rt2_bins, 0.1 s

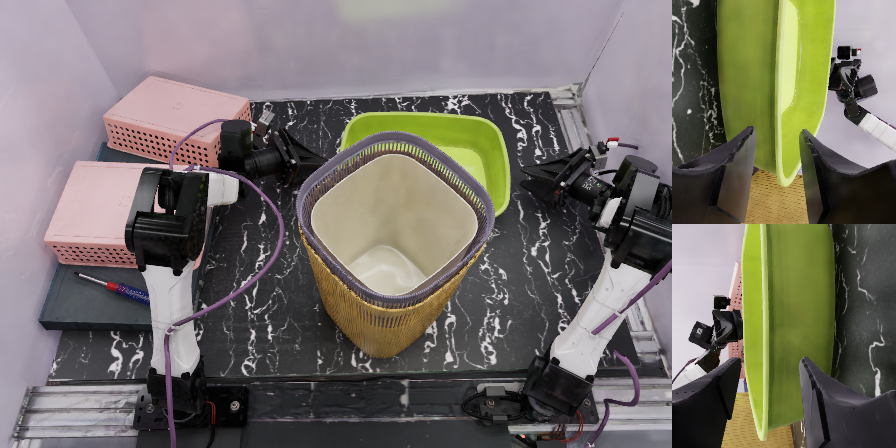R 446 -361 84, 73 66 -18, -3 -24 -97, 45. L 478 77 94, 47 -83 -29, 1 -33 94, 34. Camera -193 23 952, 52 2 -85, -1 -100 -3

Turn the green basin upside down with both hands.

0 128 128 128 128 128 128 130 128 128 128 128 128 128 161
